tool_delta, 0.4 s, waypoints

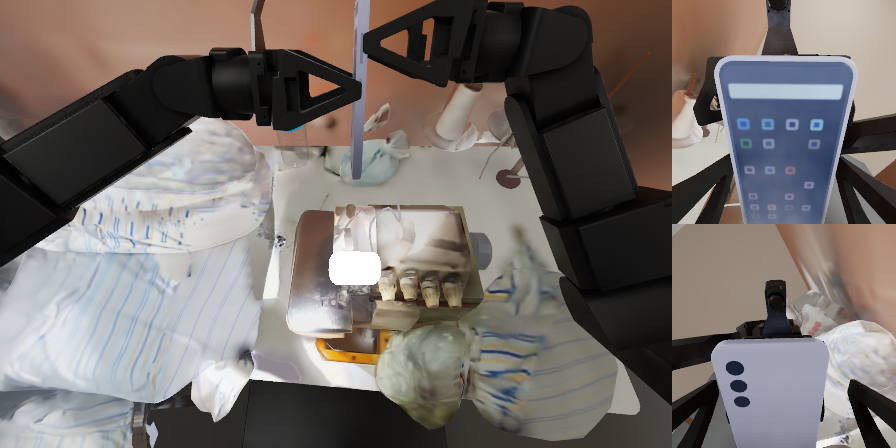R 37 176 311, -100 1 2, 3 52 85, 99. L 13 205 285, 100 -1 -2, -2 -51 -86, 79. Base. Camera 577, 0 87 49, 100 0 0

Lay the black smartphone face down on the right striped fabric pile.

R501494505501500499500 L500500500500500500460 B500500500
